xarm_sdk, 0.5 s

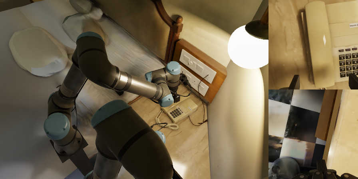R 371 -89 228, 18 12 -98, 96 20 20, 1. L 677 85 311, 17 -4 -98, -24 -97 0, 79. Camera 21 -315 1318, 39 48 -79, 77 -64 0
right.set_servo_cartesian([371.5, -89.3, 228.5, 168.1, -4.3, 102.8])
right.set_gripper_position(6)
left.set_servo_cartesian([677.2, 85.0, 311.3, 179.9, -10.0, -14.1])
left.set_gripper_position(765)

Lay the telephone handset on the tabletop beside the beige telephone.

right.set_servo_cartesian([346.4, -79.1, 93.7, 164.0, -6.1, 104.4])
right.set_gripper_position(3)
left.set_servo_cartesian([674.5, 81.2, 315.8, 180.0, -9.3, -8.3])
